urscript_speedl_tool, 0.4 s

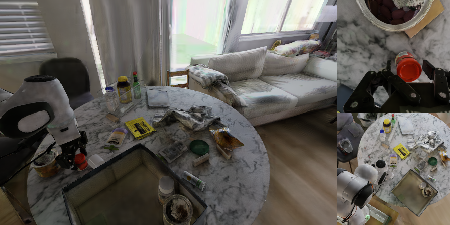R -341 524 418, 0 100 0, 11 0 99, 68. Camera 556, 1 57 82, 100 -1 0

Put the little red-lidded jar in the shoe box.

speedl(in_tool([0.001, 0.000, 0.003, 0.00, 0.00, 0.00]), a=5)
rq_move(58)
